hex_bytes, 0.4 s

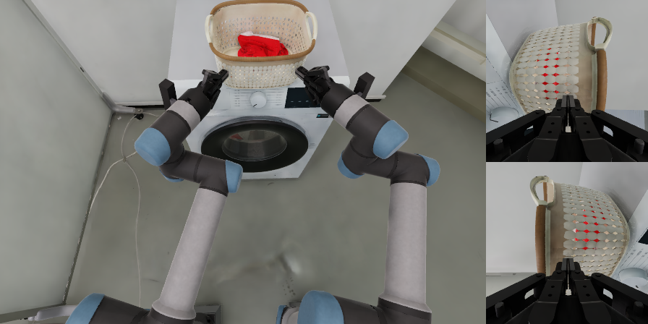R 161 504 490, -57 12 81, 12 99 -6, 1. L -56 510 486, 50 13 86, 10 -99 9, 1. Camera 1468, 0 91 41, 100 0 0

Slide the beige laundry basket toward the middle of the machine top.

7D2826899800800800FFF7D87DE897800800800FFF
